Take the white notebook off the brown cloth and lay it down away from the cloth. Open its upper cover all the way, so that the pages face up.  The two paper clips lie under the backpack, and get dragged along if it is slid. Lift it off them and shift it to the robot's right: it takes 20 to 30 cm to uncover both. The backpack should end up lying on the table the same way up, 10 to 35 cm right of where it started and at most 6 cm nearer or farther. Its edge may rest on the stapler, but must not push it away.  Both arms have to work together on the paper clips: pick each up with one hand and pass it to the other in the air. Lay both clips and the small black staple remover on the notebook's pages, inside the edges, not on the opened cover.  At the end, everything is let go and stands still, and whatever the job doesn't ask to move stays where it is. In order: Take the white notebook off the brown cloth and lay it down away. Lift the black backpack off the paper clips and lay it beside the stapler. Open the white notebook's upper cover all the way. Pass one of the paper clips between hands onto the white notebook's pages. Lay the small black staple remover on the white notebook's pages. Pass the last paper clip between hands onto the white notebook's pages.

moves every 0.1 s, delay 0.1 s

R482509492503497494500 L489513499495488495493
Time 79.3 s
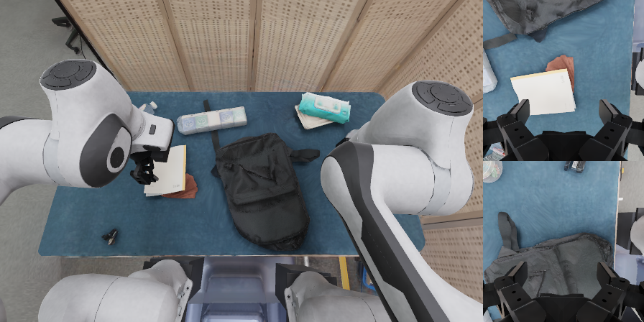C569 R562640291501600498493498400085e554555174 L442641304501600499491499400085e429554187

R464518484506495487500 L478527498489476490493
R447527476509492482491 L468540497484465486487
R439533469512492478491 L463550497481460484493
R440535464513491478487 L463554498479458483487
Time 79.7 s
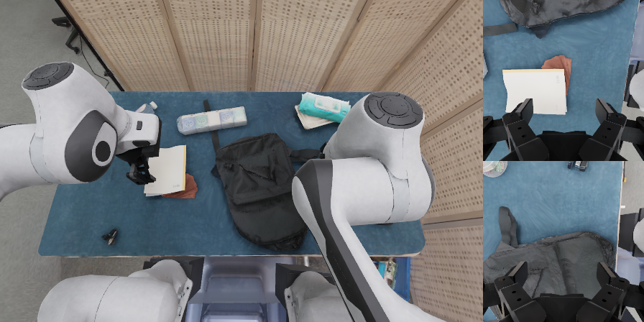C569 R552644290511599501498501400080e553557171 L435646303511599493512492401074e430553191

R445534464514491478495 L465554500479457483494
R449533467514491479491 L465553503479457483487
R449533470514491479495 L464551506479457484493
R455534471513492480491 L463550507479458484486
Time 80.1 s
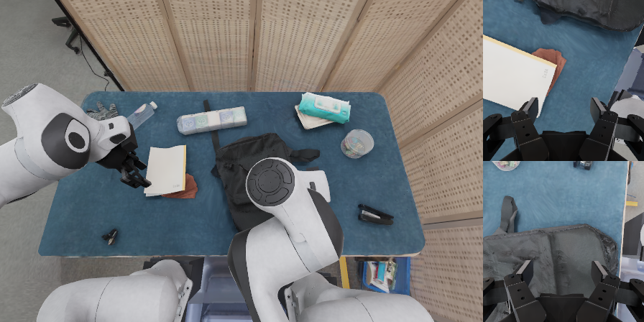C569 R532653280533593514510511401069e553562163 L425660300534593484547468418061e429548206

R460537470512492480500 L462550508479458484493
R472543468512495483492 L461551508479458485487
R481549466512497487500 L460551507479458485493
R497554463513500491492 L460551505479458484486
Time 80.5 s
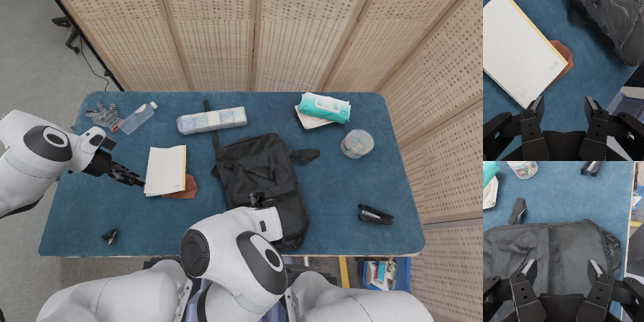C569 R519664270551580532522524405059e551564160 L413675301557581488570444456044e424548228

R510557460514502493500 L460551504479459483493
R519555461513503495493 L464546503480463484489
R522551463512503496500 L467543504481467485495
R520541471509502498500 L475534505485474488494
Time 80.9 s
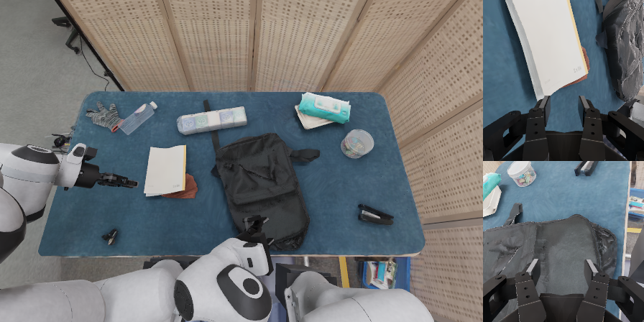C569 R520676261557571541523535409053e550565159 L403686301570571499571430491034e418551245

R516532477506502499500 L481526505488480490500
R511522485 L489516505492488493500
R507514490 L494508505495493495500
R505510493 L498503505497496497500
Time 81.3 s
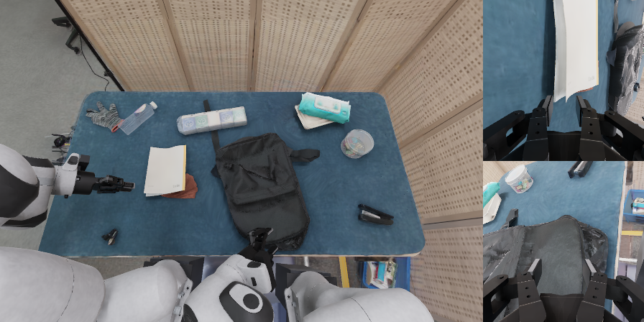C569 R524684255560565547524541412051e549566159 L398694301575566506565425512030e412557256

R505509494 L499500505498497498500
R505509495 L500500504499498498500
R505509495 L500501503499498498500
R505508495 L500501502
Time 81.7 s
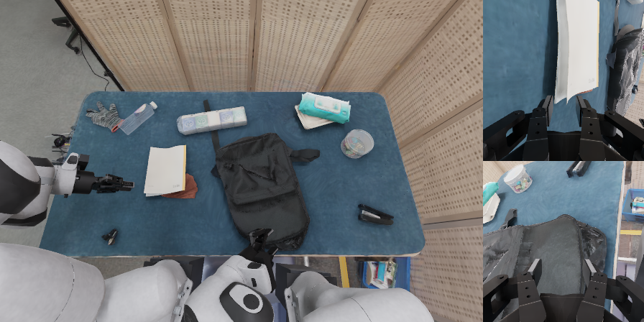C569 R524685254559566546522541412051e549565159 L398694302576565506564424513030e412558257

R504506496 L499502501
R502503497 L499503500
L499503500
hold
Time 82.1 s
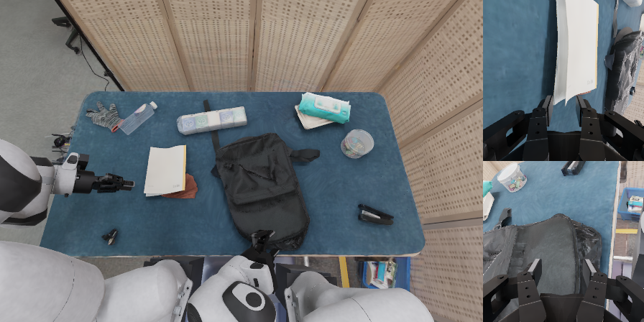C569 R525686253560567544521540411051e549564161 L398694302576565507563424515030e411558258

hold
R499498501
R499498501
R500498501
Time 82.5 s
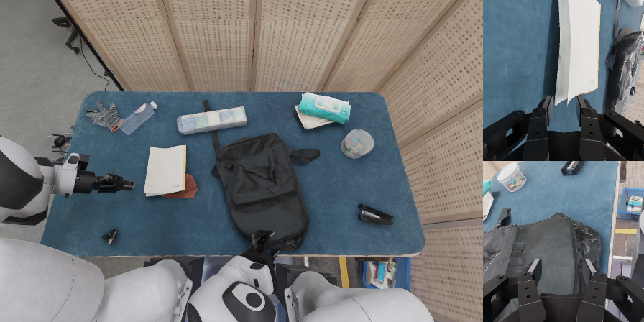C569 R525687253559567544521540411051e549564161 L397695302576565506563424515030e411558259

R500498501
R500498502
R500498502
R501498502
R501498502
R501498502 L506509501
R501498502 L512519502
R501498502 L512520501
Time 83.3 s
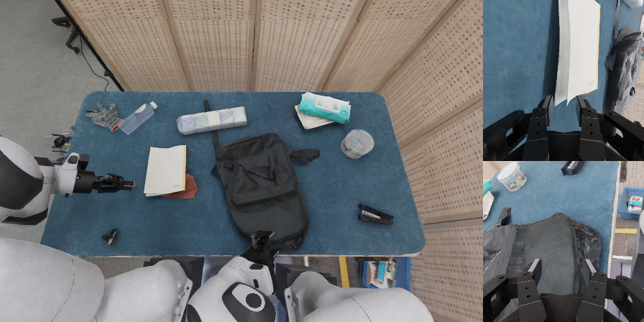C569 R525687253559567544521540411051e549564161 L398695303576564508563423515030e411559259

R501498502 L515526500
R500498502 L515529499
R500498502 L514526499499502502500
R500498502 L515521499499502502500
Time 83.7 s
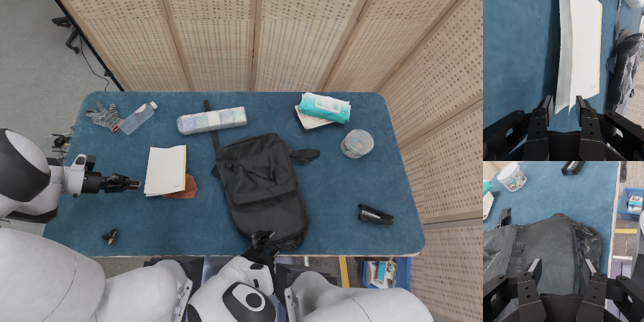C569 R525687253559567545521540411051e549564161 L401699304577563507561422515030e411561262

R500499501 L515516499500502502500
L515512500500502503500
L512510499500501503500
L512509498500501503500
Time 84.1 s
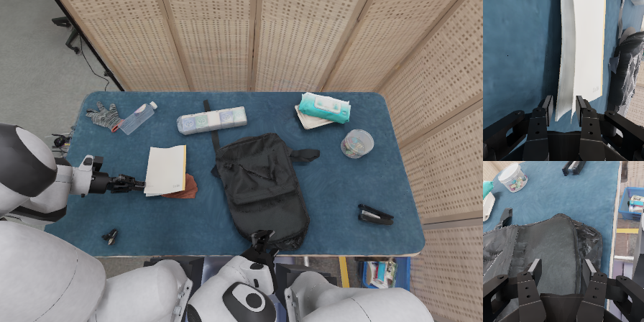C569 R525686254559567545521541411051e549564160 L405702304578562507561422515030e411562265

L512508498500501503500
L512508498500501503500
L513508498500501504500
L512507498500501504500
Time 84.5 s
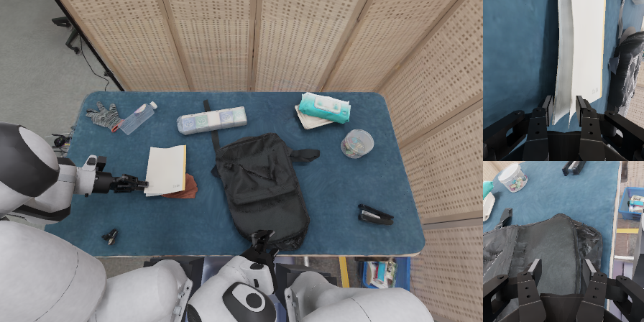C569 R525686254559567545521541411051e549564160 L407703304578562507561422515030e411562265

L510506497500501504500
L508504497500501503500
L506503497501501503500
L505503497501501503500
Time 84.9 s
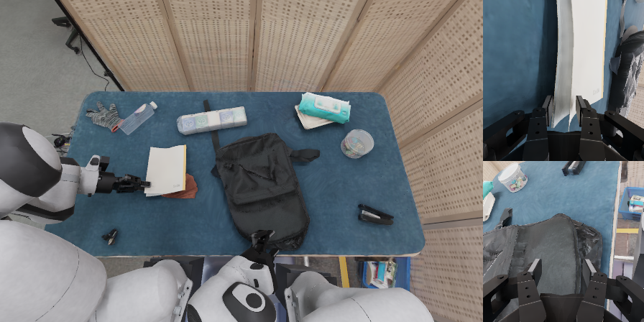C569 R525686253559567545521541411051e549564160 L408704304578562506561422515030e412562265

L505503497501501503500
L505503497500501503500
L505502498
L504500499
L502498500
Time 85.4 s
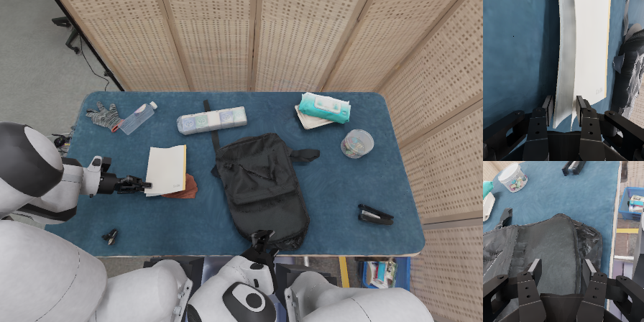C569 R525686253559567545521541411051e549564160 L409705304577564505563423515030e412562265

L500497500
L499497500
L499498500
hold
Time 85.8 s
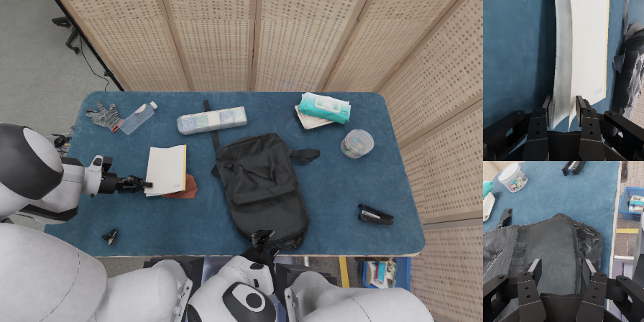C569 R525686253559567545521541411051e549564160 L410705304576565505563424514030e413561265

hold
hold
hold
L499500499500500500470
L499500499500500500470
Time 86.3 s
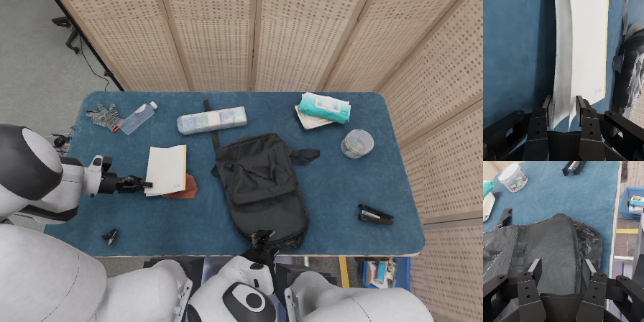C569 R525686253559567545522541411051e549564160 L410705304576565506563424514029e413561264

L499500499500500500473
L499500499500500500486
L499501499500500500486
L499501499500500500486
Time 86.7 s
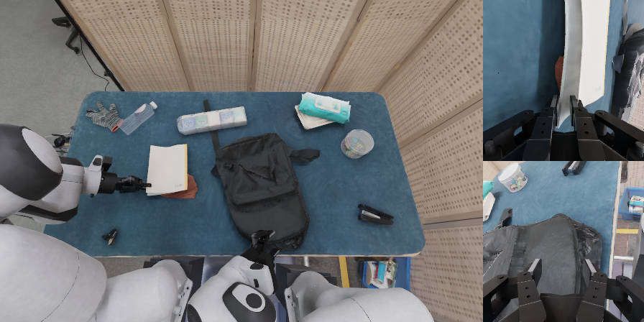C569 R525686253559567545522541411051e549564160 L410705304576565506563424514014e413561264

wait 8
L501490500502498493490
L502480500504496485490
L503471501505496478490
L503467504506496474487
L498465507506500478490
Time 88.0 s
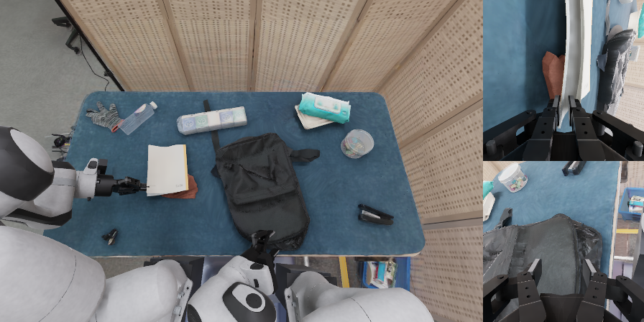C569 R525686253559567545522541411051e549564160 L411698302584553510552416514010e410561263

L495466510506504482492
L484469509506505490493
L477469505506505494494
L466477496504497498494
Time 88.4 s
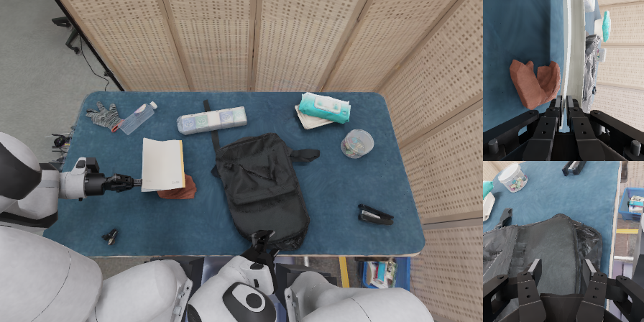C569 R525686253559567545522541411051e549564160 L410688304591539514538408509006e406562262

L458483489502490499494
L462488486500488499494
L462488485500485498494
L462488487501483498494
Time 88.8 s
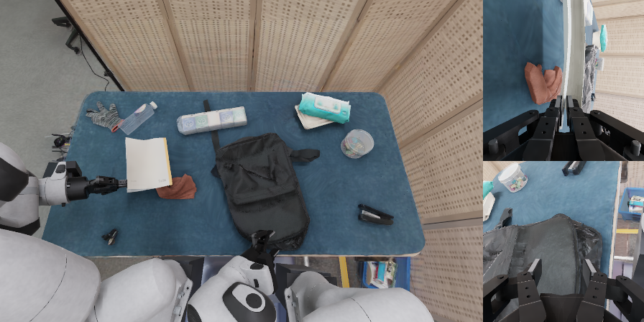C569 R525686253559567545522541411051e549564160 L396685301588539525538408512006e402562259

L469489492501485498494
L468489492501482498494
L467489491501480498494
L473489493501482498494
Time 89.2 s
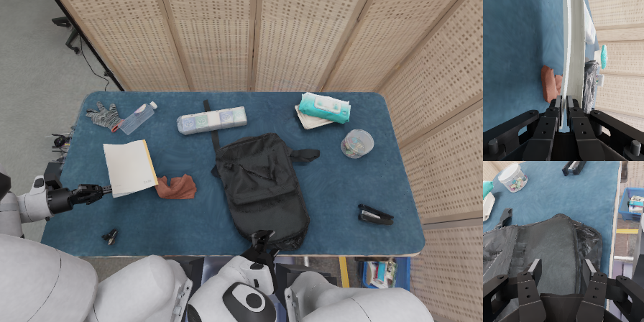C569 R525686253559567545522541411051e549564160 L386685297583540538536408517006e399562255

L472490487501480498494
L471490483500478499494
L479491487500482499494
R509506503 L480491481500480499494
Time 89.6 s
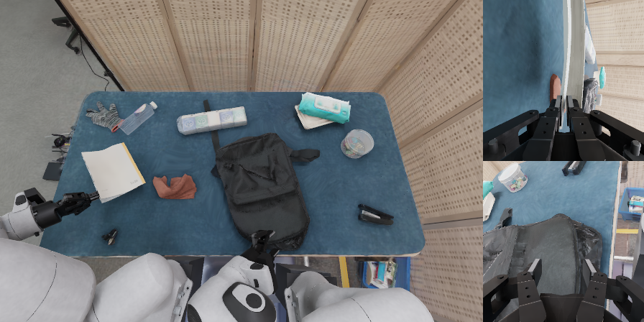C569 R525686253559567545522541411051e549564160 L376685292574540553533408523006e397561251

R518512506 L481492477500478499494
R518512506 L486492483500482499494
R522516508e492558444 L489493477501481499494
R523518509e514625404 L490493473501479499494
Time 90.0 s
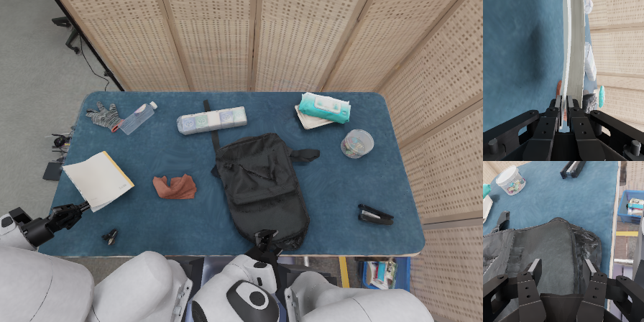C569 R529688253561567543520539410051e548567158 L370685283563541566528409530006e396560246

R520512515503497501500e521636400 L493494477501482500494
R520505529508494499500e520632409 L494494471501481500494
R519501538512494498500e515614430 L495494468502480500494
R514495538512495498500 L495494472502481501494
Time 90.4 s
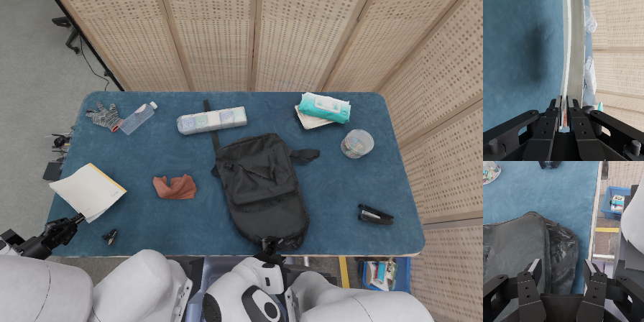C569 R534697249560572536518532407051e548583143 L367686273551541576521409536006e396558240

R506497529509497498500 L495494468502480501494
R500504516504499500500 L494494466502479502494
R498508509 L494494471502481502494
R494507510e483514497 L493494469503480502494
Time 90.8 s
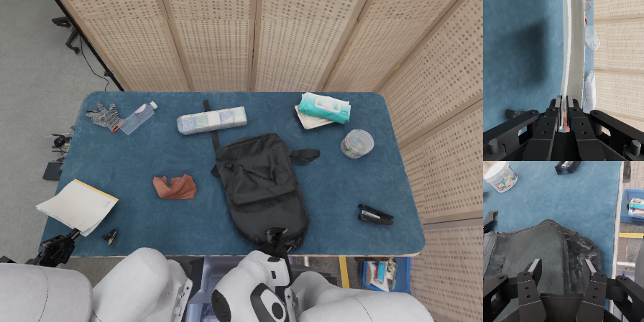C569 R537697256560567544521539410051e549601134 L365687261535542584514409540006e397556234

R492504512e484516497 L493494470503481502494
R491501513 L493495471502482502494
R491497514504498501500 L494495481502487501494
R491496516504498501500 L494495486502489502494
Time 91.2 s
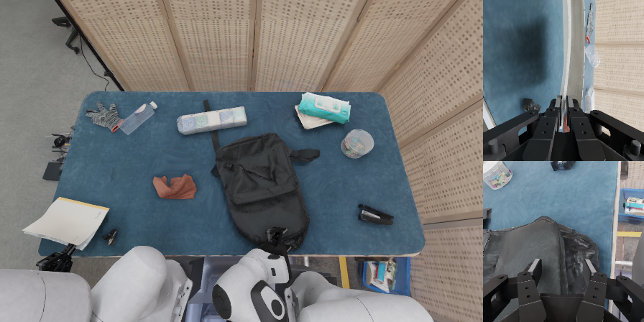C569 R538700256561568541520537409051e545602134 L364687250519542589507409541006e398555228

R491496517504498500500 L493495490502491502494
R491496517504498500500e492525494 L493495490501491502494
R491496517504498500500e493526494 L494495490501492502494
R490496516504498501500 L494495491501492502494
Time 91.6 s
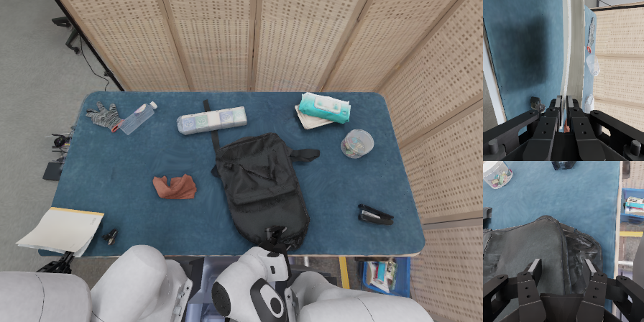C569 R537700257561568541520537409051e543603134 L363687245511542590503409542006e398554226

R491496515505498500500 L495494495502494502494
R491498514505498500500 L494494496502494502494
R491500513504498500500 L494494497502495502494
R491502513504499501500e493527495 L494494496502494502494
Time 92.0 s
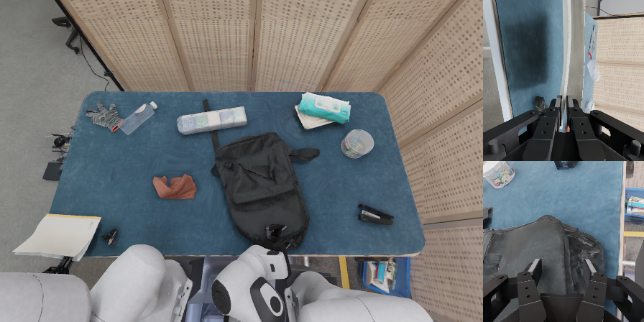C569 R537700259560568542521537409051e542606134 L363687242506542590501409542006e398554224

R491502514504499501500e493528495 L494495496502495502494
R491501514505499501500 L495495498502496502494
R490500513505499500500 L496495500502497502494
R490499512505499500500 L496495502502498502494
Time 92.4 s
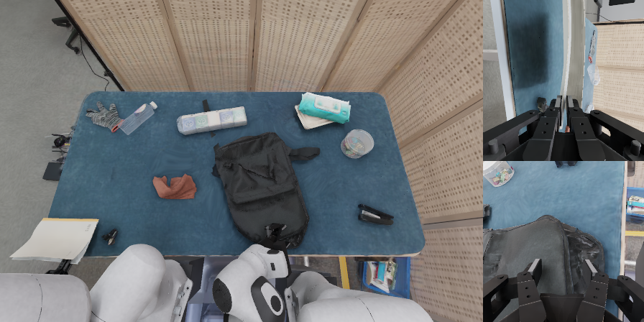C569 R537701259560568542521537409051e542607133 L362687240503542591500409542006e398554224

R490499511504499500500 L496495503
R490499510504499501500 L496495504
R490499510504499501500 L496495504
R490498510504499501500 L497495504
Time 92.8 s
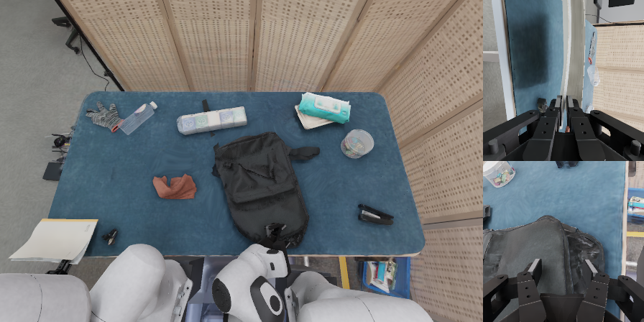C569 R537701259560568542521537410051e541609133 L362687240502542591500409542006e398554223

R490498510504499501500 L498495503
R490499510504499501500 L499495503
R492499508503499501500 L499496502
R493500506 L500497502
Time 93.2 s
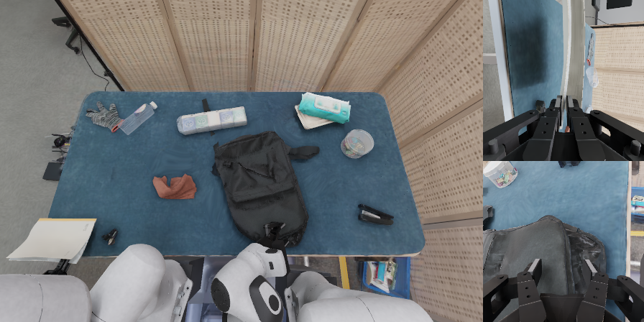C569 R536701261560567543521539410051e541611133 L362687241501541591501409541006e399554223

R495500503
R496501501
R498501500
R499501499
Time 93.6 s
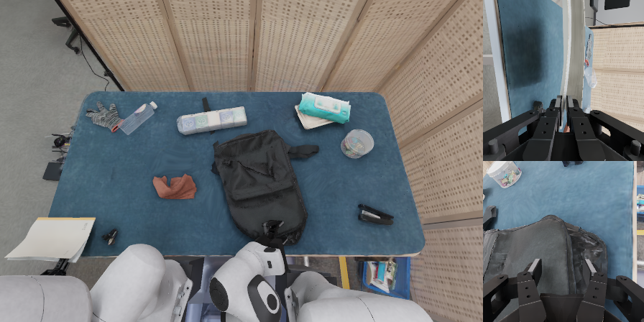C569 R535700262560566545521541411051e541613132 L361686241501540592501408540006e399554223

R499501498
R499501498
R499501498
R499501498
R499501498
R499501498
R499501498
R499501498
R499496498 L500513499498500499494
R499491498 L500526499
R499491501 L500538499496500499494
R500492503 L502549498494501499494
R503492505e500506499 L503552495488502499494
